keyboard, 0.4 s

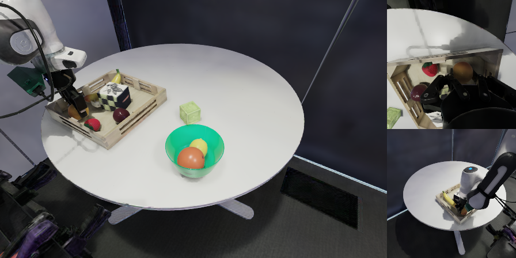R -390 433 516, 0 100 0, -78 0 63, 56. Camera 463, 1 71 71, 100 -1 0

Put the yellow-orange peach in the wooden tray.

> r1 w2 z33
